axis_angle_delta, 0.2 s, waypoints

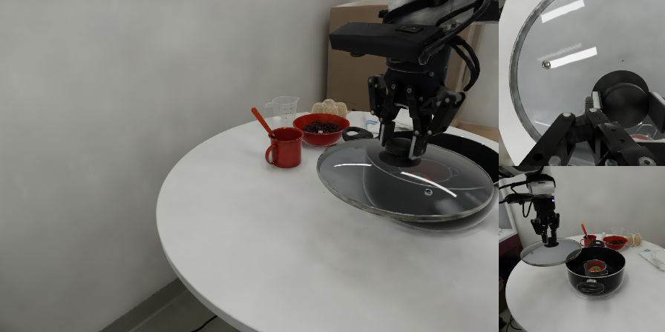R 460 17 195, -1 3 -100, 100 8 -1, 46. Camera 141 382 418, 82 -31 -49, -39 -92 -7

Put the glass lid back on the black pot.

position: 2.7 -4.3 -0.3; rotation: -0.51 -0.27 -0.82 2.7; gripper: 0.5
